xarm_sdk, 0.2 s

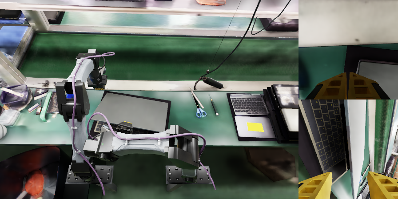R 159 57 151, 71 -17 -68, 65 -19 73, 46. L 448 226 66, 5 -6 -100, -1 -100 6, 0. Camera -129 -26 913, 51 -2 -86, 0 -100 2
right.set_servo_cartesian([159.3, 56.8, 151.4, 132.9, -1.3, 75.1])
right.set_gripper_position(420)
left.set_servo_cartesian([447.6, 225.5, 66.5, 176.5, -3.0, -0.5])
left.set_gripper_position(0)

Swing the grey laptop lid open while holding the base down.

right.set_servo_cartesian([166.5, 71.5, 157.9, 128.8, 0.6, 78.8])
right.set_gripper_position(419)
left.set_servo_cartesian([451.9, 221.8, 64.4, 176.0, -2.7, 0.0])
